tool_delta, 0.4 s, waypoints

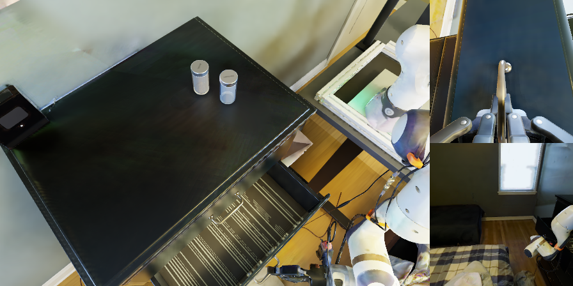R 172 959 27, -97 19 14, -16 -97 19, 9. Camera 616, -1 89 45, 100 1 0

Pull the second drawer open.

R528488470497496498491
